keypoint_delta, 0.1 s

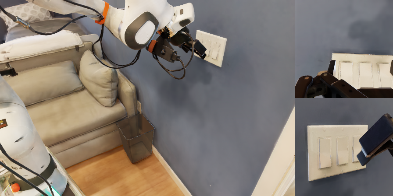R 180 261 702, 63 69 36, -50 1 86, 89. Camera 655, -2 55 84, 100 4 0

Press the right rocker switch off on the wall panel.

R515496503504496498509494501
